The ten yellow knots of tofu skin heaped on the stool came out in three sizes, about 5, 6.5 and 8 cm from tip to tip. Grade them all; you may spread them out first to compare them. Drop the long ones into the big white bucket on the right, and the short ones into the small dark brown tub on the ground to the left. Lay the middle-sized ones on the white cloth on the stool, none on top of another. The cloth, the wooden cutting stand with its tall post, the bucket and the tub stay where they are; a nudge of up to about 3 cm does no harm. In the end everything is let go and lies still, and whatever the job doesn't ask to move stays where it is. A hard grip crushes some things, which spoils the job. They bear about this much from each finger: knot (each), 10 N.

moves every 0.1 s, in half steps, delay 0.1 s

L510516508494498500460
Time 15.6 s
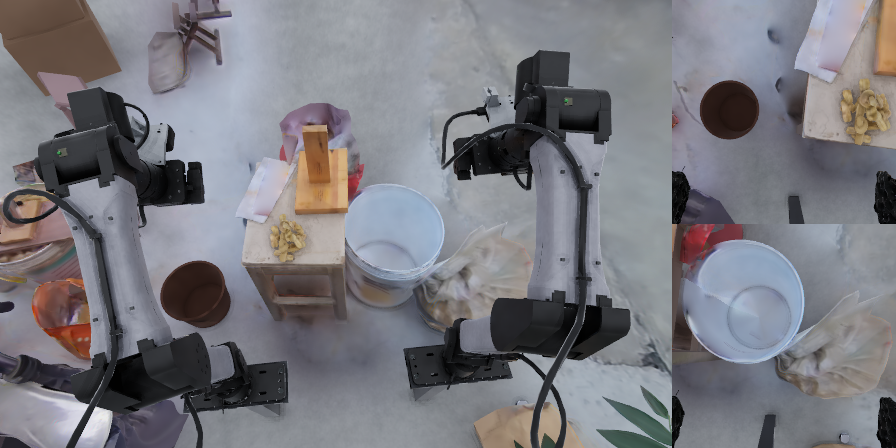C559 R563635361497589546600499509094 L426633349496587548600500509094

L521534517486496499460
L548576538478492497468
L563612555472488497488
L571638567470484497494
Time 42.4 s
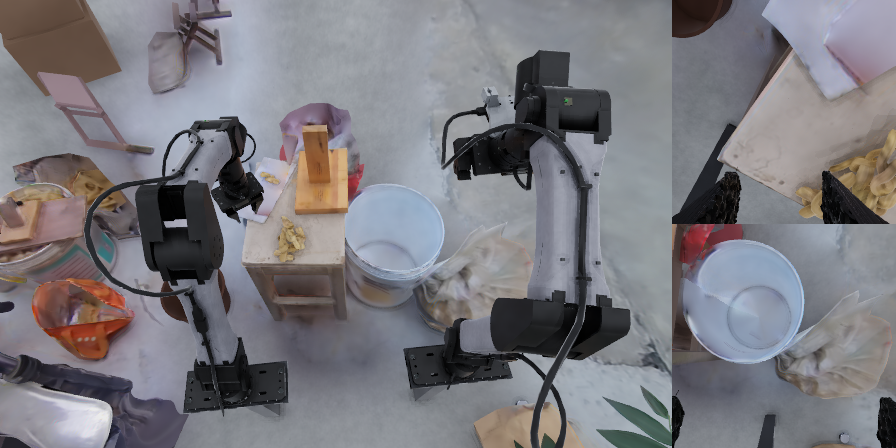C559 R563635361497589546600499509094 L446689372499600495586503552043

L598482499508556498500
L574494503508550498500
L544500508508534498500
L527506511508522498500
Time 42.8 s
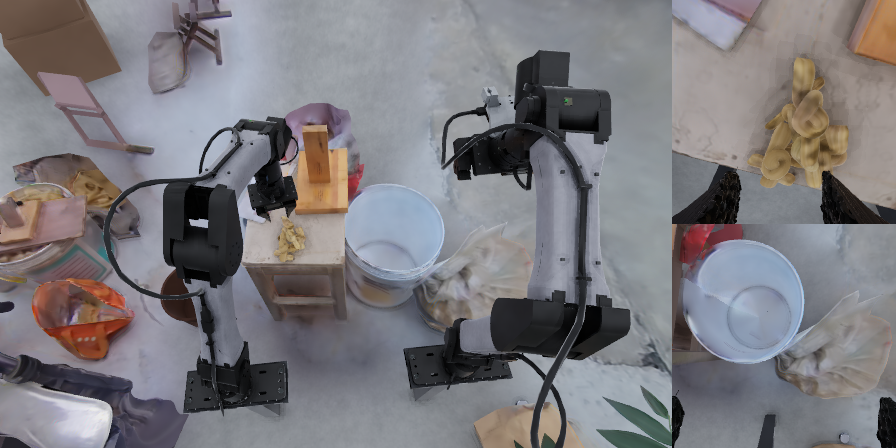C559 R563635361497589546600499509094 L462689371499600496597503525043

L512506509506512498500
L508502508504508498500
L508496508504506498500
L508494506504506500500
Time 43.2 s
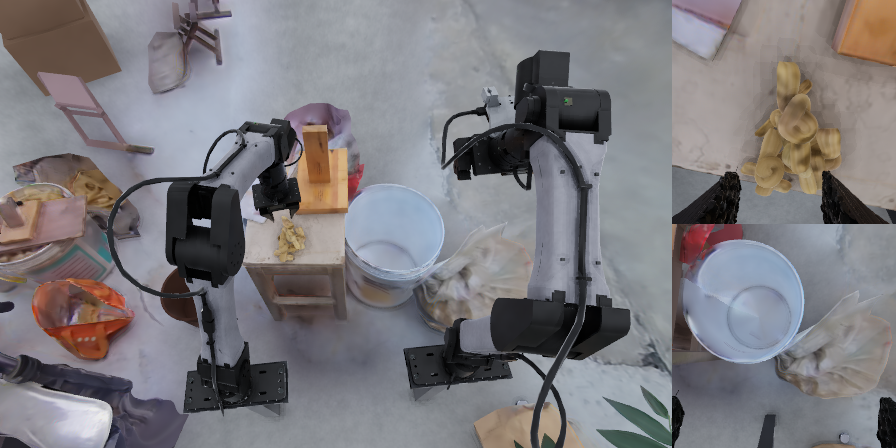C559 R563635361497589546600499509094 L464691372499600497598502521043

L508492506504506500500
L508492506506506500500
L506492506504504498500
L502492506
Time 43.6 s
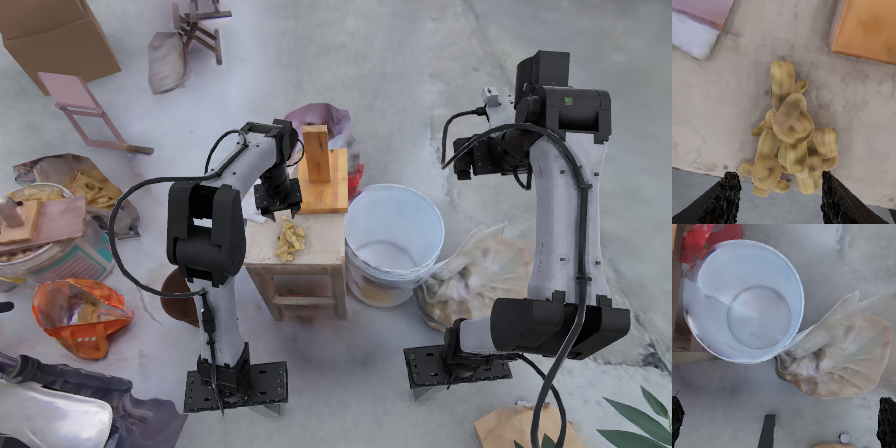C559 R563635361497589546600499509094 L465691372499600497598502519043

L500492504
L500492504
L500492504
L500492504
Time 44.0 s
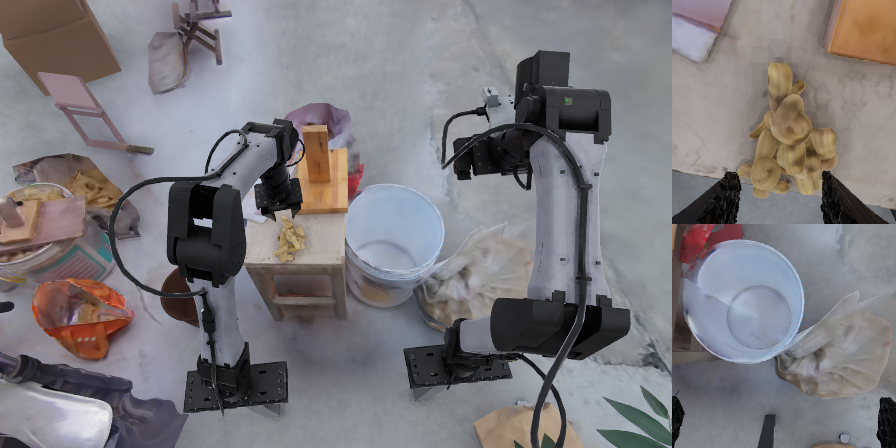C559 R563635361497589546600499509094 L465691372499600497598502518043

L500492504
L500492504
L500492504
L500494502
L500496500
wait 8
L502510504502492500500
L504524510502484500500
L505540512502478500500
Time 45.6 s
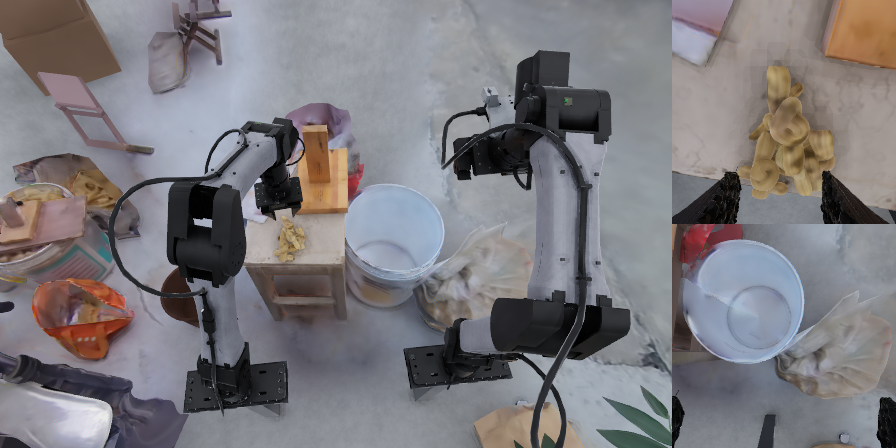C559 R563635361497589546600499509094 L465691373499600499598501519043

L502556508498474500500
L500564502496476500500
L500562500494478502500
L500562498494484502500
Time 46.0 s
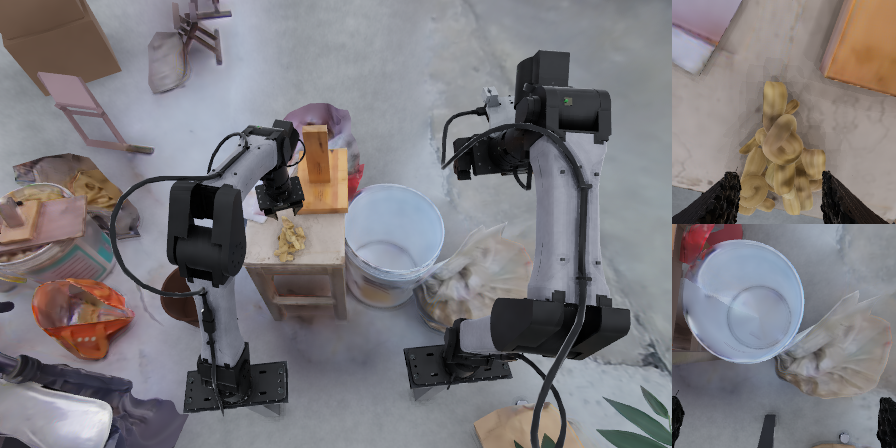C559 R563635361497589546600499509094 L465693374500600502596500528043

L500560498492486502500
L498560494492490502500
L498560494492490502500
L498558492490492502500
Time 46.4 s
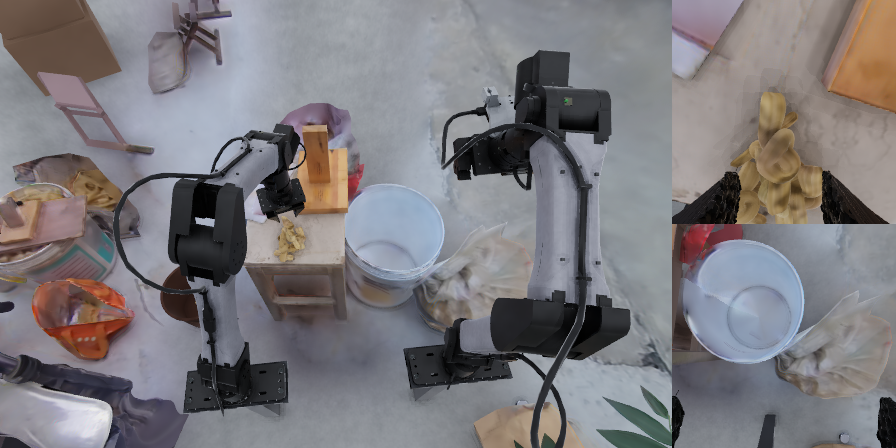C559 R563635361497589546600499509094 L466696375500600503595499532043

L498556492490494502500
L498556492490494502500
L498550490490494502500
L498546490490496502500
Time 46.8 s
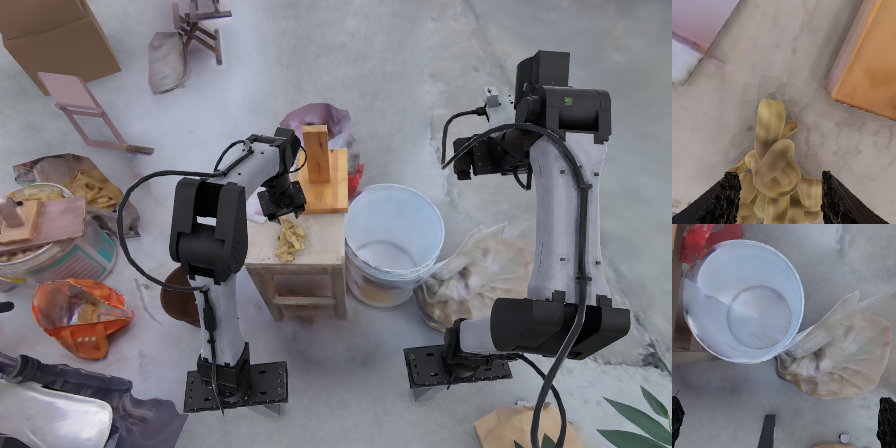C559 R563635361497589546600499509094 L466699375500600503594499533043

L495542488490496502500
L495542488490496502500
L497542486490496502500
L497540486490496502500
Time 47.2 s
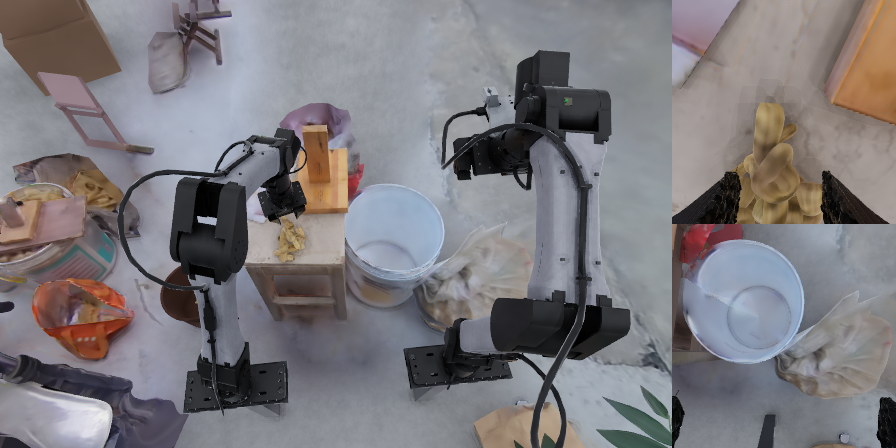C559 R563635361497589546600499509094 L466700376500600503594499533043

L497534488490496502500
L498520494494498502500
L498506498
hold
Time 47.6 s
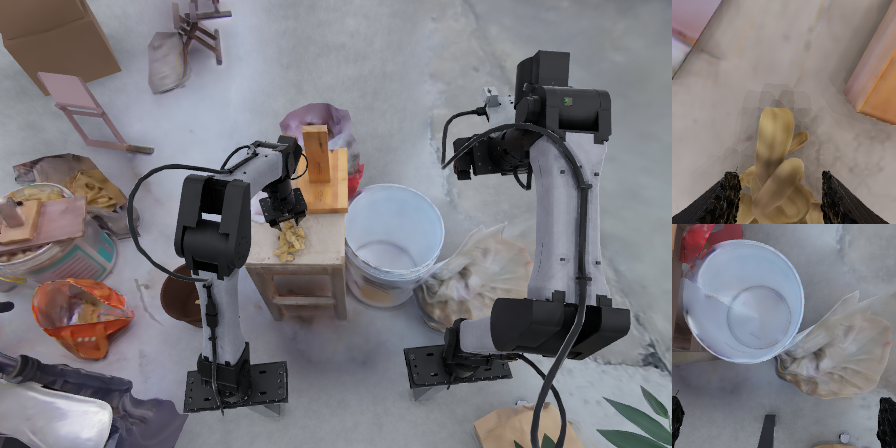C559 R563635361497589546600499509094 L465705374499600498594501535043

hold
hold
L500498500500500500471
L500498500500500500471
L500498500500500500485
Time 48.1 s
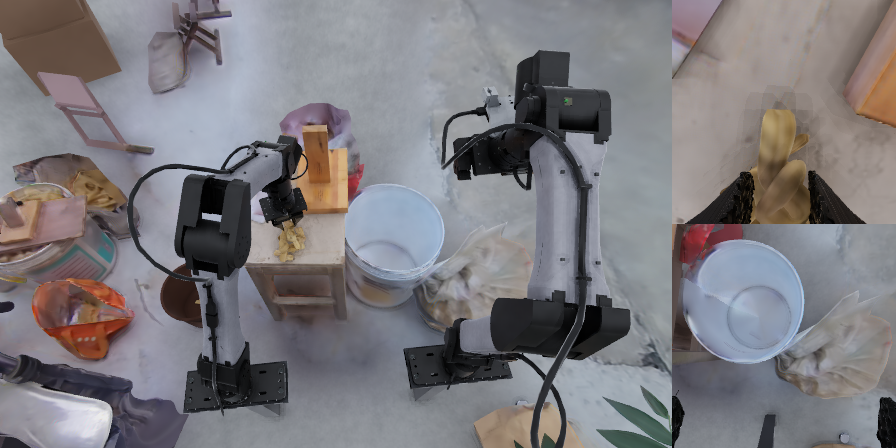C559 R563635361497589546600499509094 L465705374499600498594501535023

hold
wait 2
L500480500
L500462500
L512424497
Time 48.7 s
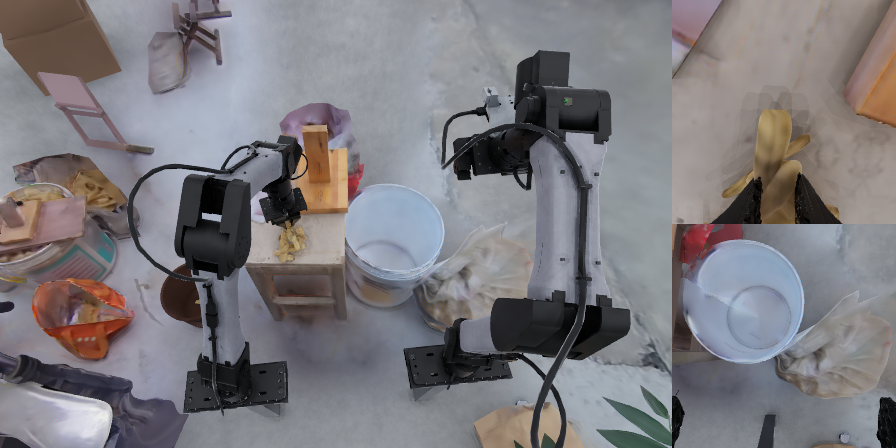C559 R563635361497589546600499509094 L465705374499600498594501535016

L524386497
L562386491
L595404476
L604434463
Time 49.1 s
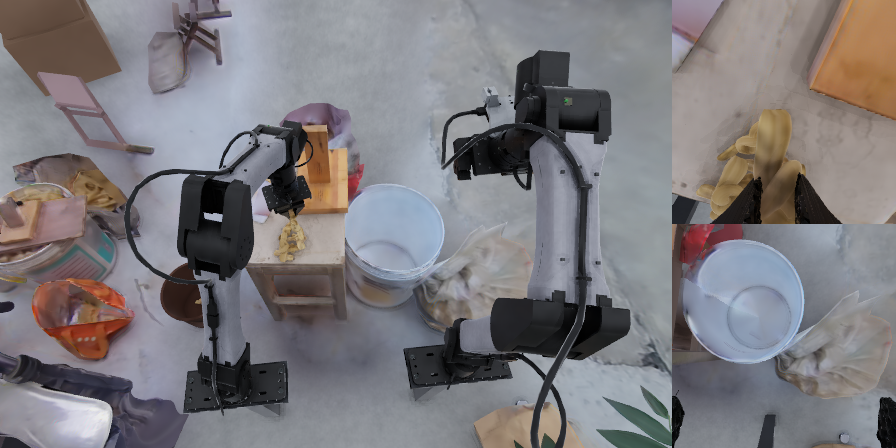C559 R563635361497589546600499509094 L471694376499600499594501535016

L594456464
L561472475498494500500
L537482484498492500500
L516490493498492502500
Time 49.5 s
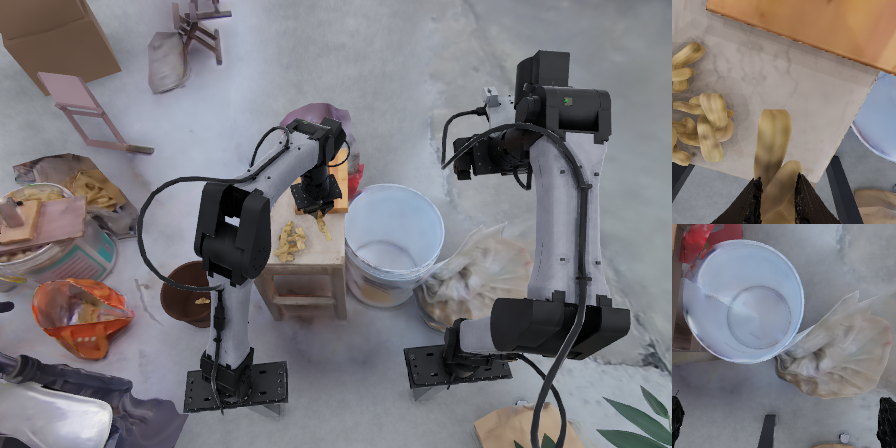C559 R563635361497589546600499509094 L486689371499600500595501532016

L508492496
L504492500
L504494498
L502494498
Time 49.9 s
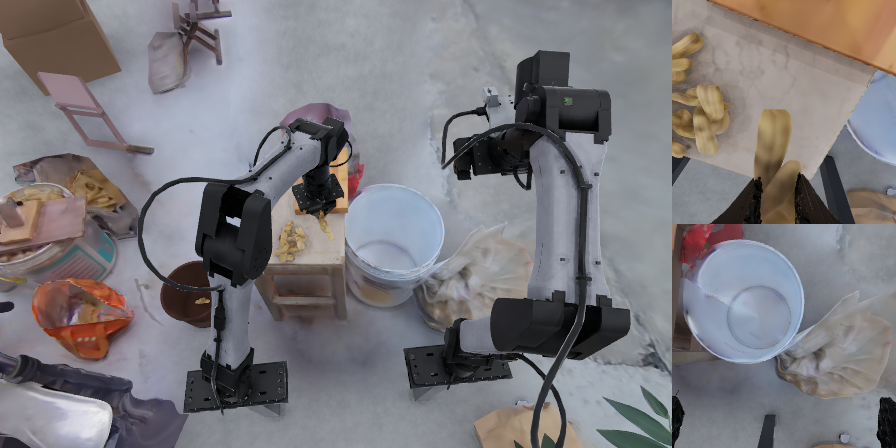C559 R563635361497589546600499509094 L487688371499600500593501535016

L504496498
L502496498
hold
hold
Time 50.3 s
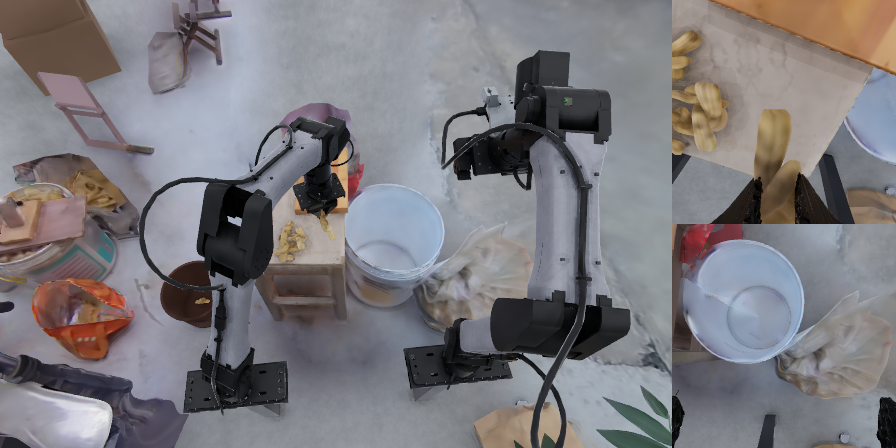C559 R563635361497589546600499509094 L488687371499600499594501535016

hold
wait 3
L520500505506500494500
L538502508512500489500
L585508520521500483500
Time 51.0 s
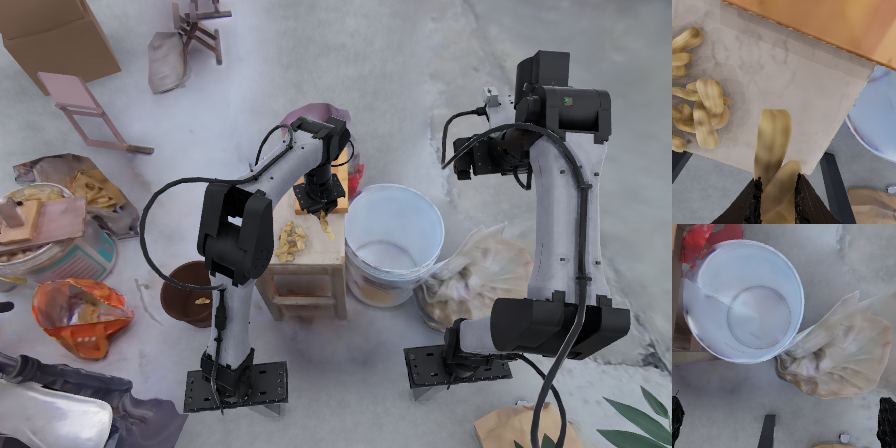C559 R563635361497589546600499509094 L488687370499600499594501535016

L626514532529500477500
L652530543533500472500
L663546553535498468500
L655566569535494468500
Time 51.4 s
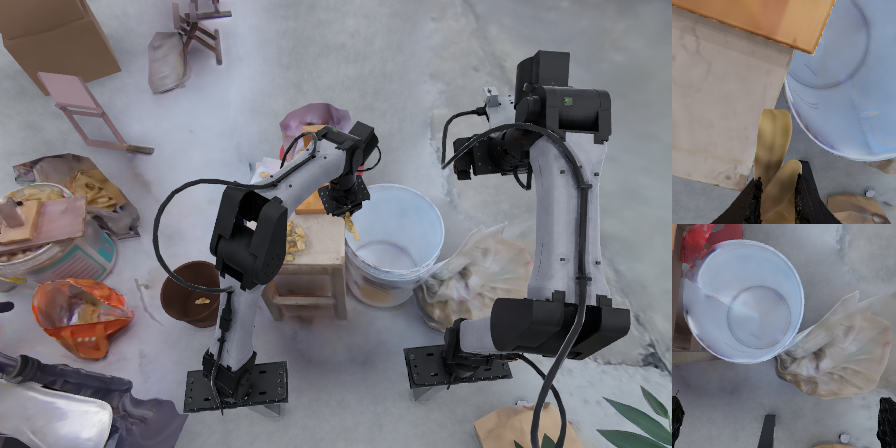C559 R563635361497589546600499509094 L505690372506599509594491532016

L648570583536494466500
L620570589535492468500
L598566590535494468500
L568540577529494475500
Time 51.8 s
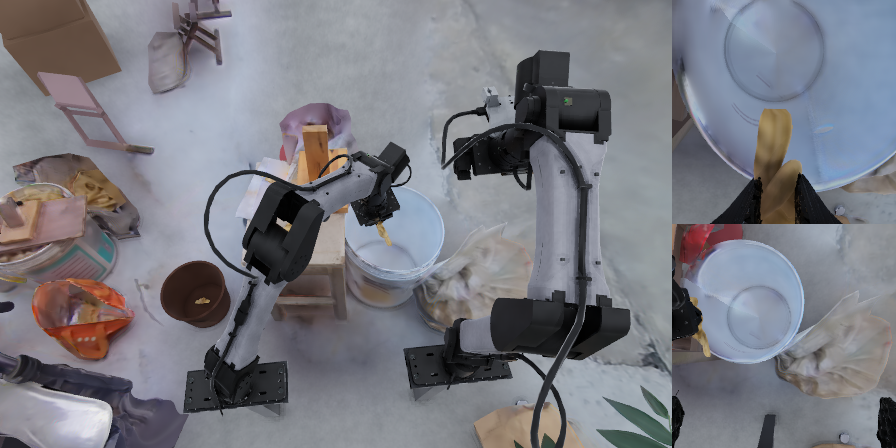C559 R563635361497589546600499509094 L524706378515597519593479531016

L547522564523496479500
L532502547517498485528
L524490537515498487528
L519484531514498489515
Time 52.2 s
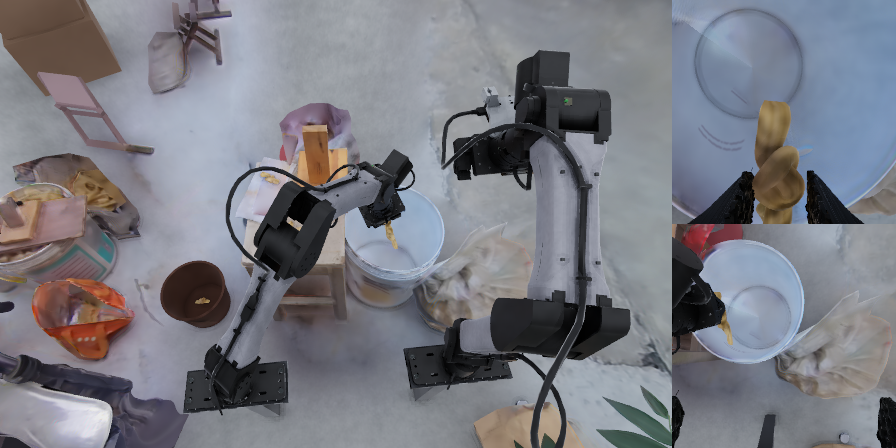C559 R563635361497589546600499509094 L529712383520595524591473531035

L517486529512500489500
L515486525512500491500
L515486525512500491500
L513490521510500494500
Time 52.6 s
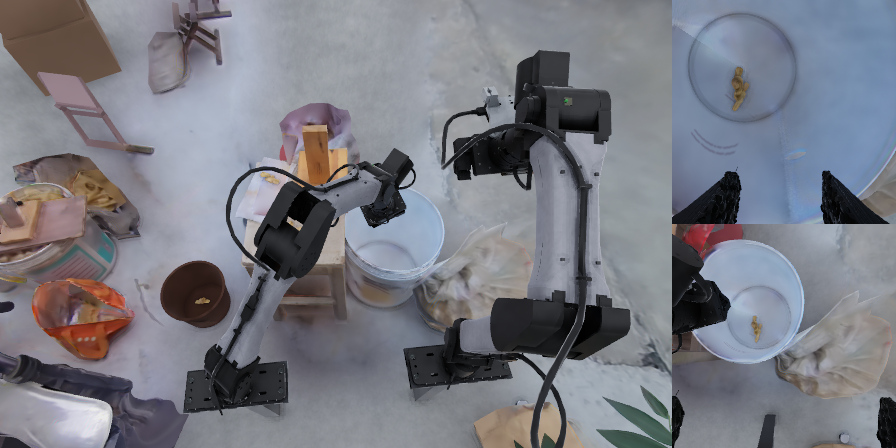C559 R563635361497589546600499509094 L530712384522594526590470531043

L509492516506500496500
L504496510
L502498504
L498504500
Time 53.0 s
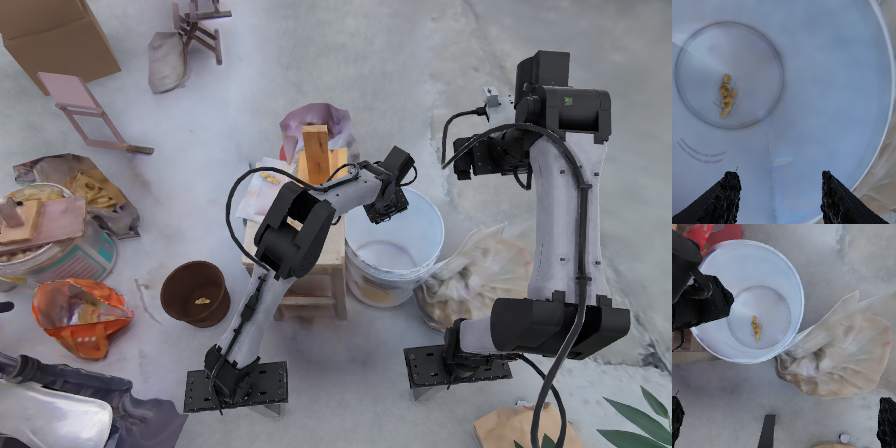C559 R563635361497589546600499509094 L532710387525592530589467530043

L498506498
L498506498
L498504496
hold
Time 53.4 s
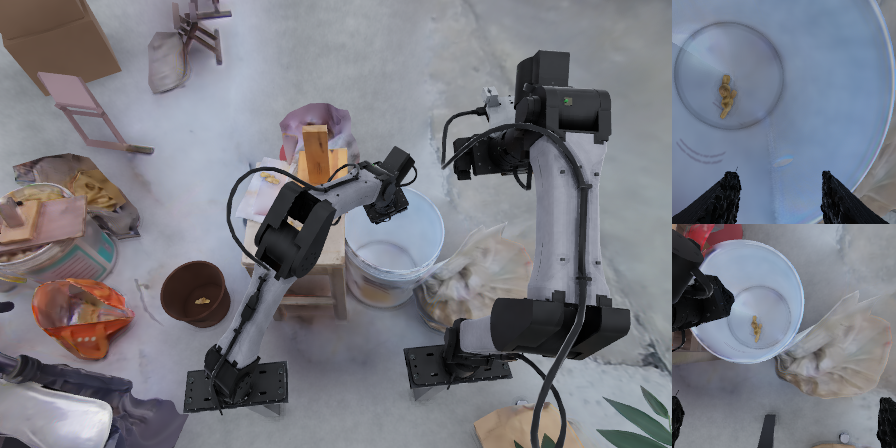C559 R563635361497589546600499509094 L532711387524592529590467530043

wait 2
L492484490
L483468483
L454436464498502502500
L427402443494506504500
L397370435492510506500
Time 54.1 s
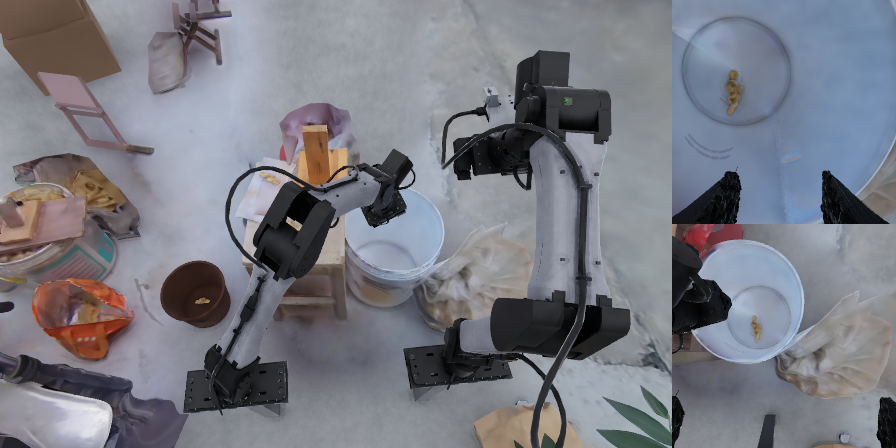C559 R563635361497589546600499509094 L529711383522594527590470530043

L381358437492514506500
L361384428487518513500
L348420415479522519500
L341450405473524523500
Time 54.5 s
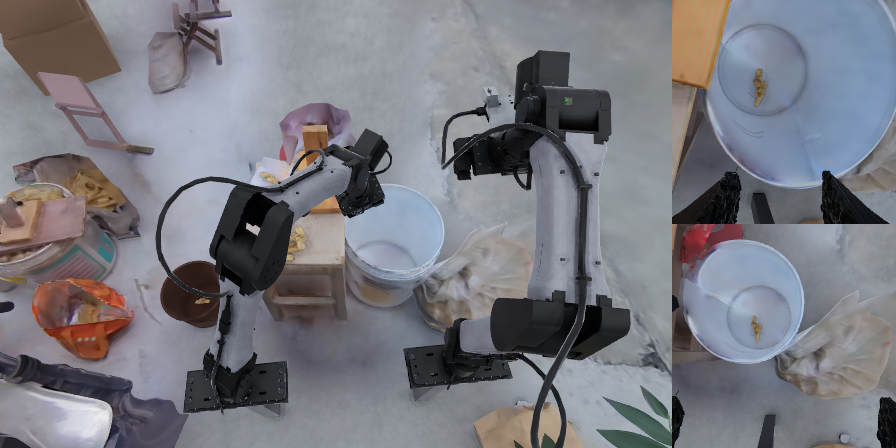C559 R563635361497589546600499509094 L512691378521594526592472527043

L337462403471528523500
L338474407471528521500
L340482411473530521500
L356500421475530519500
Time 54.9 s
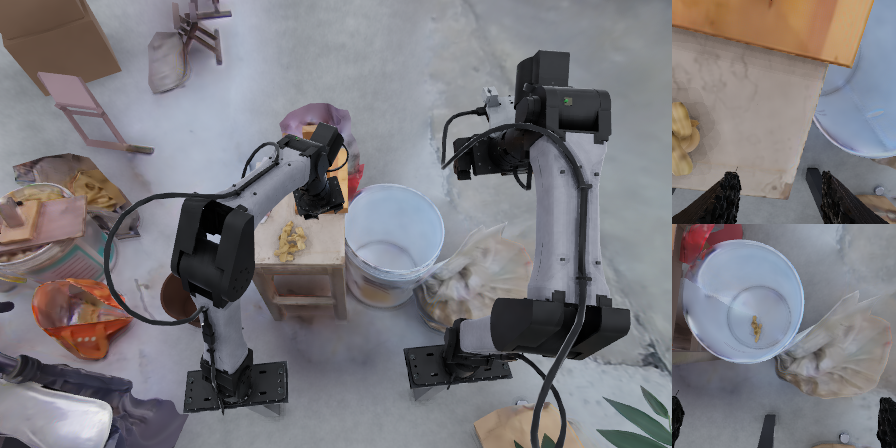C559 R563635361497589546600499509094 L487686370511598515597486522043

L373514430477530519500
L403524446479528517500
L424530459483526517500
L448522468487520513500
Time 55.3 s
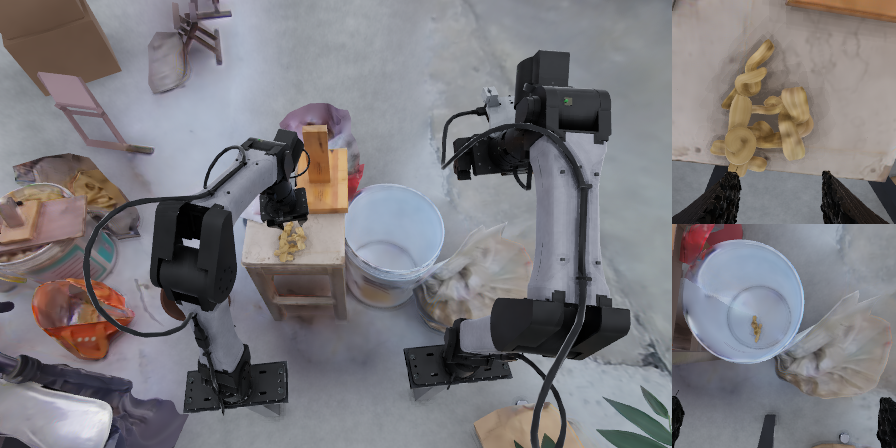C559 R563635361497589546600499509094 L469689365505600504599494513043

L461524472489514513500
L473520473488510511500
L479518473490506508500
L481514475490504506500
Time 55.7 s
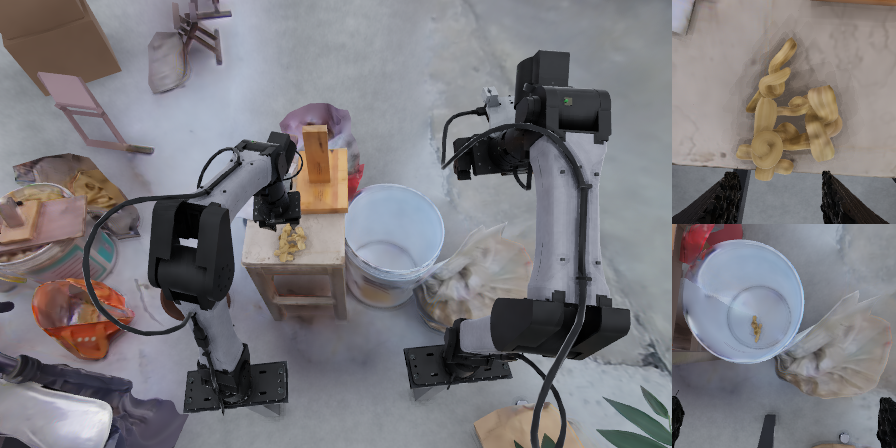C559 R563635361497589546600499509094 L466691364503600503600497506043

L483512477490502506500
L483510479492500506500
L483510479492500506500
L485508479492500506500
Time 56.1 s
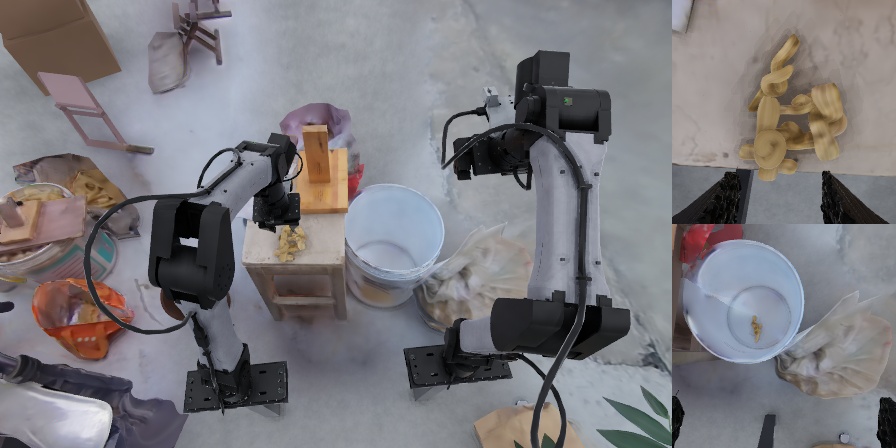C559 R563635361497589546600499509094 L465692363502600502600498505043

L489504484494500504500
L493500488
L496500490
L498498490
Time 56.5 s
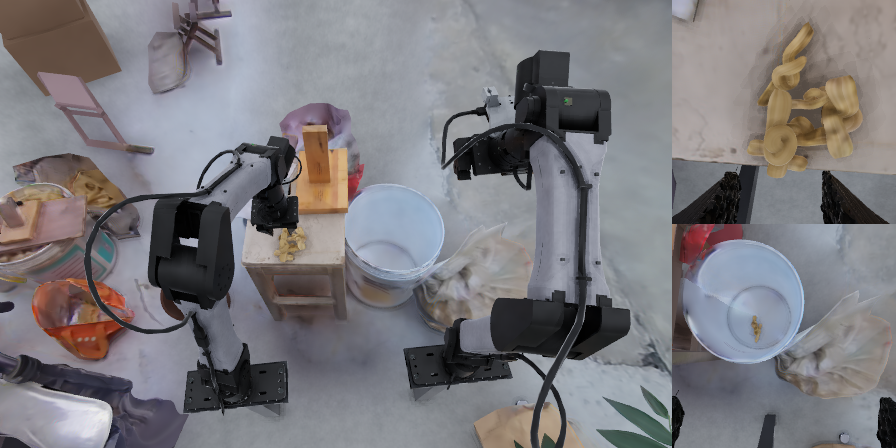C559 R563635361497589546600499509094 L463693362500600500600500505043

L500498494
hold
hold
hold
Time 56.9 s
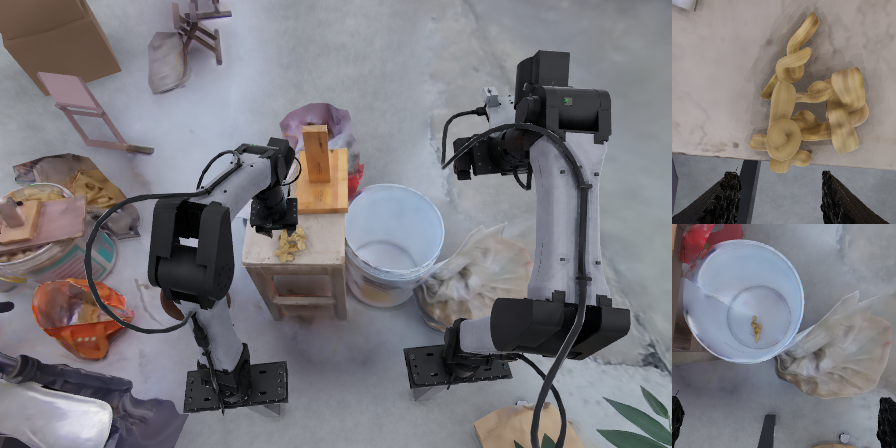C559 R563635361497589546600499509094 L463693361499600498600501505043

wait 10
L502510500502502500500
L502524498502504500500
L502538500
L505540512506506498500
L505536520508506498500
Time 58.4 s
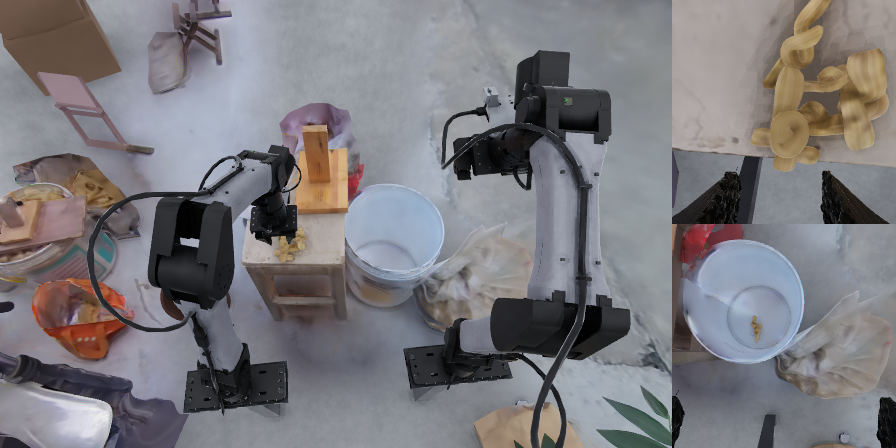C559 R563635361497589546600499509094 L462697358499600495600502505043

L507532524508506498500
L507532522508506498500
L505534518506506498500
L505536516504504500500
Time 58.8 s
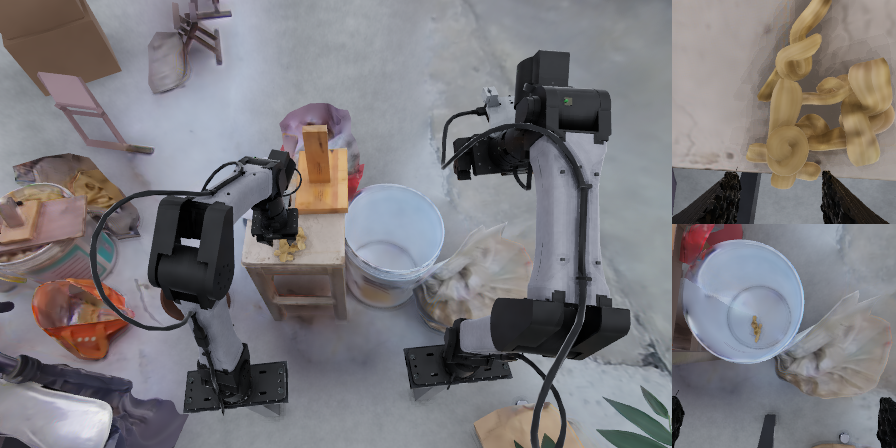C559 R563635361497589546600499509094 L463700358499600497600501503043

L505534516
L505532516
L503534514
L503534512
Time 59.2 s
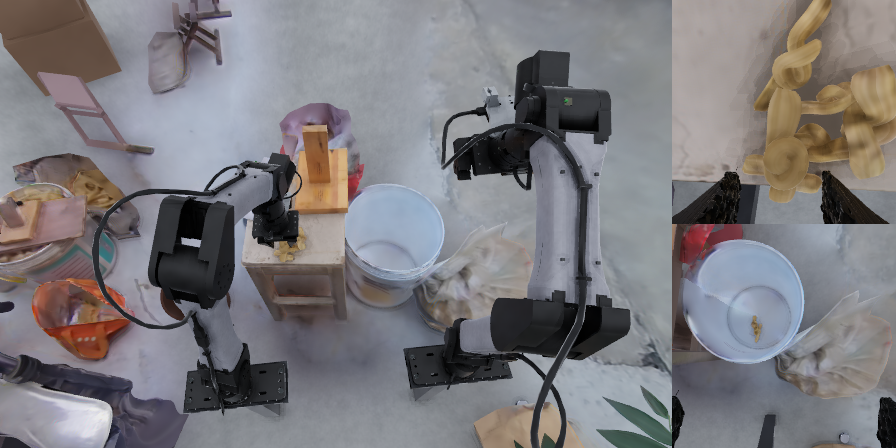C559 R563635361497589546600499509094 L463702359500600499600500503043

L503530512
L503526512
L501522512
L500522510
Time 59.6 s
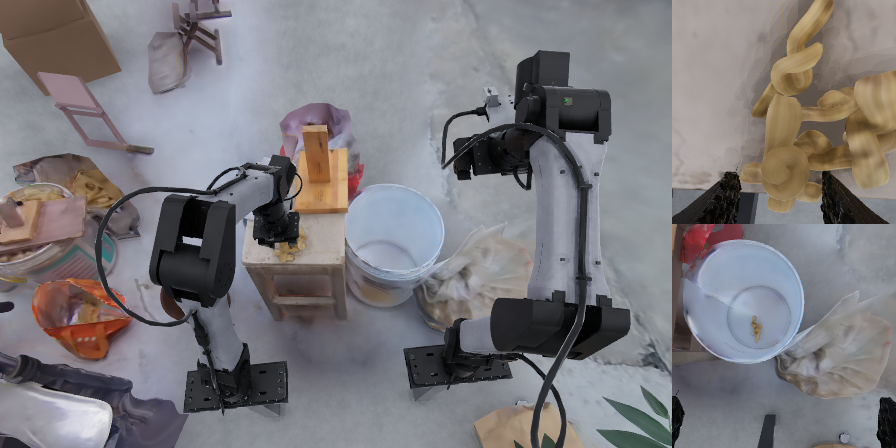C559 R563635361497589546600499509094 L463704359500600499600500503043

L502522510
L502520510
L500518508
L500508506
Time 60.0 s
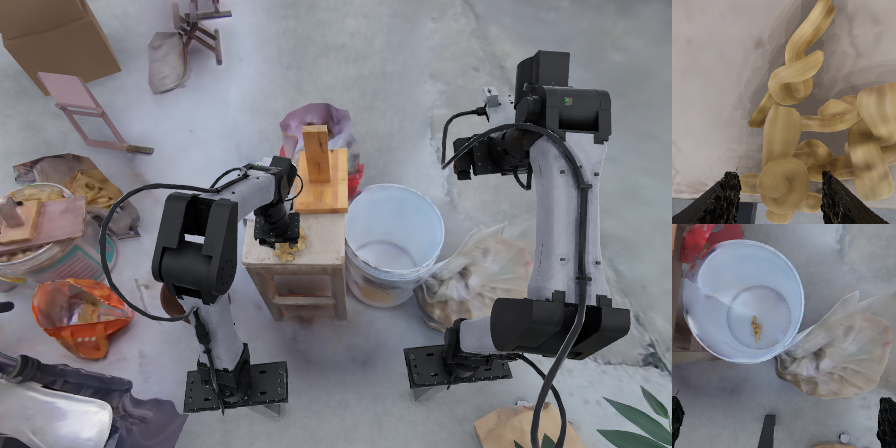C559 R563635361497589546600499509094 L463706360500600498600500502043

L500502506
hold
hold
hold
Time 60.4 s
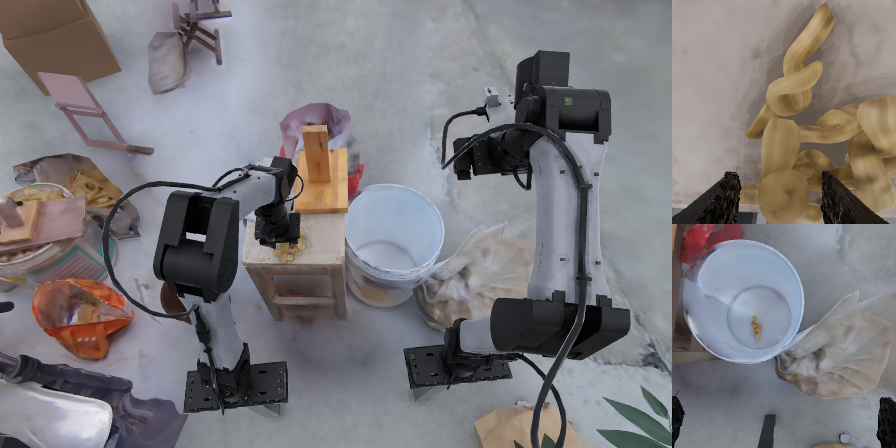C559 R563635361497589546600499509094 L463706360499600499600501502043

hold
L500500500500502500470
L500500500500500500470
L500500500500500500484
hold
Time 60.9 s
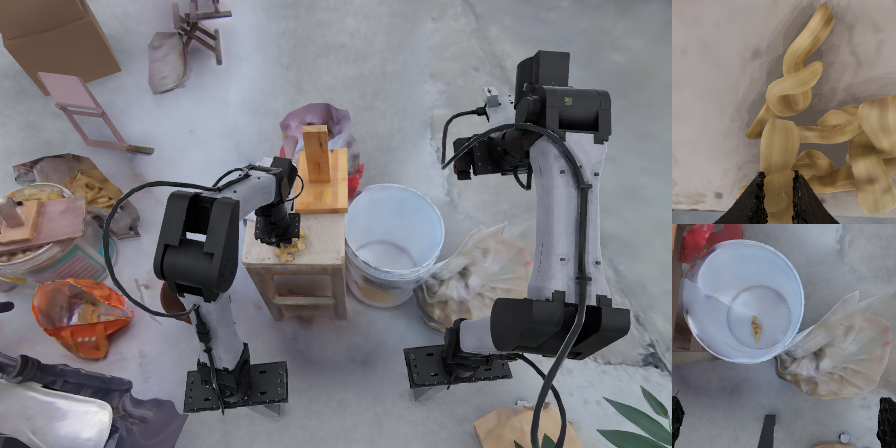C559 R563635361497589546600499509094 L463706360499600499600501501014

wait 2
L500480500
L500460500
L510420504
L520380507
L557378519
